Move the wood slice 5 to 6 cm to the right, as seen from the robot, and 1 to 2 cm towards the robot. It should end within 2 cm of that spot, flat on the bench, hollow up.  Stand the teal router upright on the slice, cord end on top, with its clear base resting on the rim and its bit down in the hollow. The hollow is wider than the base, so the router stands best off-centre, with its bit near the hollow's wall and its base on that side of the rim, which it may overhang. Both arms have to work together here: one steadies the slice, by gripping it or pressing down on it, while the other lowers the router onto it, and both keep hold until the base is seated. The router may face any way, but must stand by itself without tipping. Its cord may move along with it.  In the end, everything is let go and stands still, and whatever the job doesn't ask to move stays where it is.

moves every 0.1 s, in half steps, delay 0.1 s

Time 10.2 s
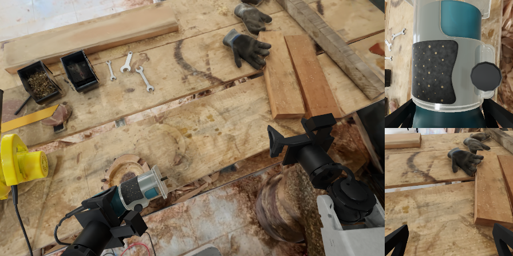C565 R563621313483538591598499519089e576607154 L460637266520568571532564430071e363570171

R565504532500506500500 L565478526516514509490
R566504533500506500500 L567492516509514508490
R564502534502506501500 L575500513508514508490e543532531
R564502534502506501500 L576496520510514507490e550542526
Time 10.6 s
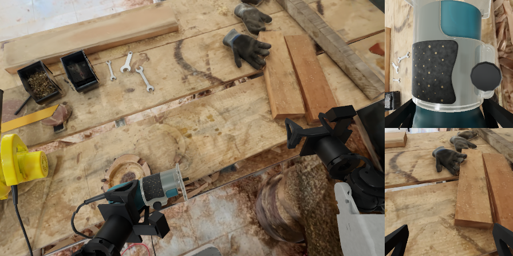C565 R576622318487538591599499515089e579608160 L473636269525565571520569430071e369574177

R566504533500508500500 L578490527515510506490
R565502532500506500500 L581494524511510505490
R561502530502506501500 L582496522511510505490e559538530
R560500532502506501500 L583494525511510505490e562542522
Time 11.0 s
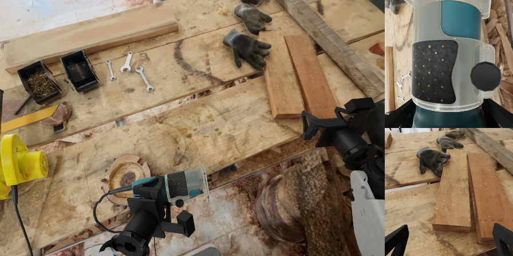C565 R590624324492538592600499510089e582608165 L487638273528563572510573432071e378580182

R541500522 L557490520511504500490
R533500520 L560494517509506499490
R537500520499502502500 L568496520510508502490
R545500526499504502500 L579498525513508506490e566536519
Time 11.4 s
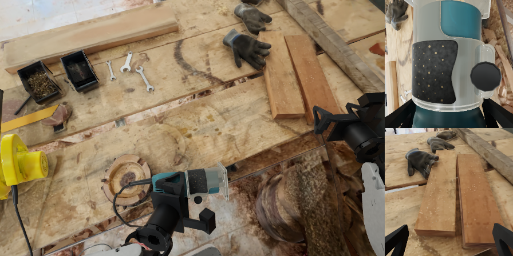C565 R597625327493538592600499508089e584607170 L497639276531561573505576435071e387585186

R535498519 L563486520510506502490e556538500
R523498517 L568480520513506499490
R523500517502502501500 L573490518510508502490
R531502520 L581496524511510505490e568524525
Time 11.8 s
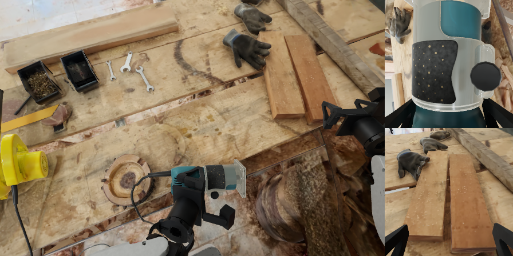C565 R604625331495539592600499505089e586607173 L509640279533559573498578438071e396590189

R524498515 L563486520510506502490e554528506
R516494513 L565474526513506499490
R511496511 L573480527513508501490
R512498514 L581486535513512506490e569512527
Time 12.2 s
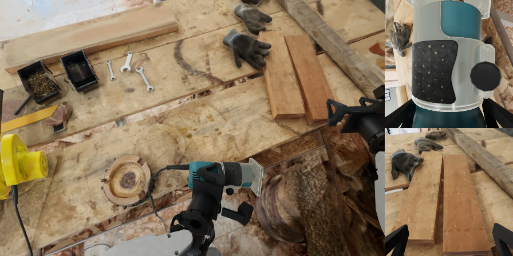C565 R608625333496538592600499504089e588607176 L520642283536558573491580440071e406593192

R511498511 L563478527512508503490e555518508
R505496509500498500500 L564470528513506499490
R501496509 L572474531513508501490
R501496509500496500500 L582478537515512506490
